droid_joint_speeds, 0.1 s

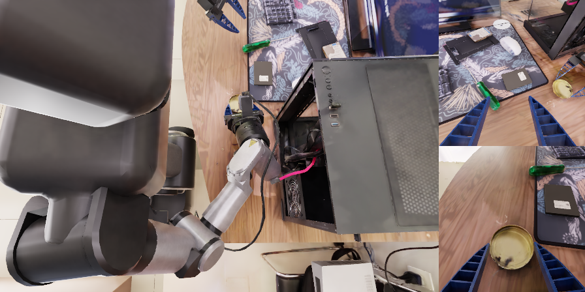R joints -30 -16 45 -88 111 -57 29, 253 163 29, -12 81 -57, 99 14 0, 68. L joints 34 26 52 -127 -87 -76 -42, 246 388 176, 72 -36 -60, -39 -92 8, 58. Camera 176 -172 812, 0 23 -97, 100 -2 0

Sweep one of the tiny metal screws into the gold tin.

[0.65, -0.64, 0.06, -1.06, 0.38, 0.22, 0.51, 0.44, 0.05, 0.16, -0.63, -0.46, -0.31, 0.03, -1.06, 0.52]
